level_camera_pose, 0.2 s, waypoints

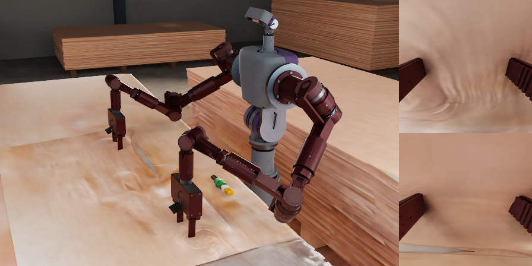R -391 821 2095, -2 100 0, -40 -1 92, 92. L -45 821 1356, -2 100 0, -40 -1 92, 92. Camera 837, 0 34 94, 100 0 0
R402705774498600500460499592092 L489705589498600500460499592092

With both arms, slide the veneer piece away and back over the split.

R405706775499600500460499592092 L492706590500600500460500592092
